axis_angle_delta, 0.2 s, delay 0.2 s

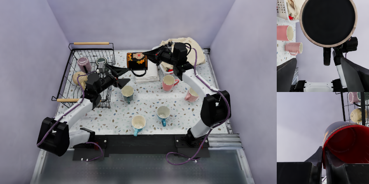R 404 -28 335, 56 82 -11, -18 -1 -98, 6. L 312 73 269, 69 -72 -6, 6 -2 100, 85. Camera -183 2 957, 49 1 -87, -1 -100 -1

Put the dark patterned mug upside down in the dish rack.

right position: 0.0 0.0 0.0; rotation: -0.28 0.76 -0.59 0.1; gripper: 0.0
left position: 1.9 -4.2 1.8; rotation: -0.36 -0.50 0.79 3.5; gripper: 5.8
